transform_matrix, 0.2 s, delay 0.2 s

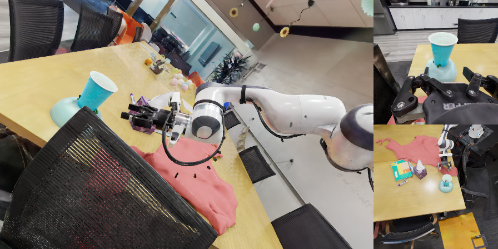R 752 220 145, 51 75 -42, 82 -57 0, 88. Camera 178 600 453, 62 -73 -28, -43 -62 66
matrix: 0.243 0.824 0.512 0.752 0.347 -0.567 0.747 0.220 0.906 -0.004 -0.423 0.145; gripper: 0.088

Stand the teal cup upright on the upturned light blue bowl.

matrix: 0.245 0.822 0.514 0.754 0.345 -0.569 0.747 0.219 0.906 -0.006 -0.423 0.144
